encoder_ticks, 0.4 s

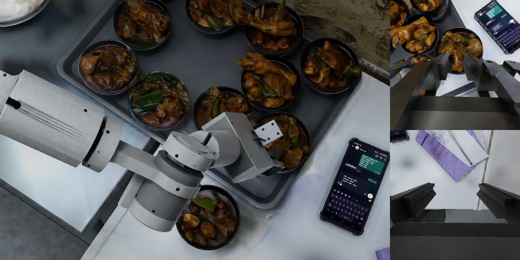R joints 131 -51 -82 -100 52 139 28, 406 -474 178, 3 1 -100, 0 -100 -1, 74. L joints 3 105 24 -46 -75 53 -64, 578 -84 78, 47 -14 -87, -46 -88 -11, 25. Camera 236 -162 1043, 29 19 -94, 55 -84 0
3539,1464,1119,911,2636,3630,2361,74,2078,3242,2320,1529,1197,2646,1320,25

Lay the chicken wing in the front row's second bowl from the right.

3539,1464,1119,911,2636,3630,2361,74,2009,3198,2282,1429,1191,2701,1297,66
